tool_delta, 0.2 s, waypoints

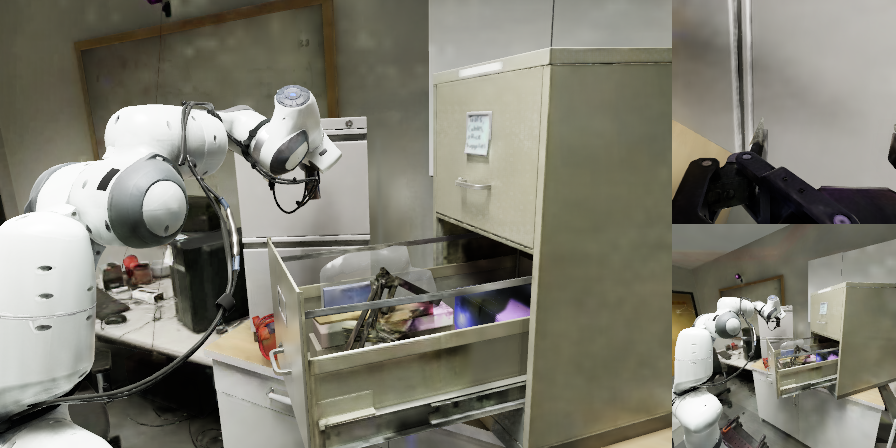R -58 167 1177, 7 63 78, 3 -78 63, 87. Camera 680, -1 23 97, 100 5 0

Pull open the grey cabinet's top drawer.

R479556477474503502501
